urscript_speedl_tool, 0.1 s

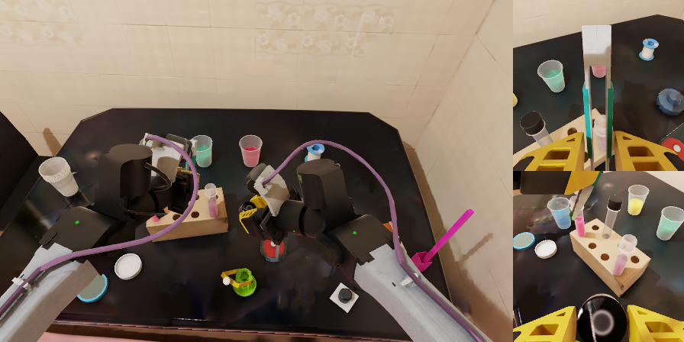R -12 531 346, -75 48 46, 53 0 85, 30. L -139 500 409, 34 47 82, 93 0 -38, 16. Camera 788, 0 77 64, 100 0 0

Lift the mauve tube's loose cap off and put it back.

speedl(in_tool([0.000, 0.000, 0.000, 0.00, 0.00, 0.00]), a=5) # right
rq_move(255) # right
speedl(in_tool([0.098, 0.027, 0.096, -0.06, 0.04, 0.10]), a=5) # left
rq_move(218) # left
